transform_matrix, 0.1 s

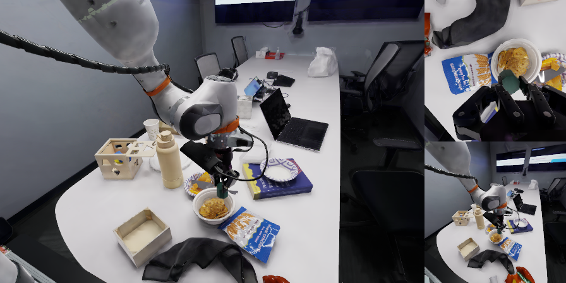R 480 -214 167, -2 1 -100, 45 89 0, 37. Camera 27 -415 645, 76 38 -53, 42 -91 -5
matrix: -0.894 0.448 -0.017 0.480 0.448 0.894 0.013 -0.214 0.021 0.004 -1.000 0.167; gripper: 0.037

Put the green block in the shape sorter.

matrix: -0.902 0.431 -0.016 0.455 0.431 0.902 0.011 -0.168 0.019 0.003 -1.000 0.188; gripper: 0.000
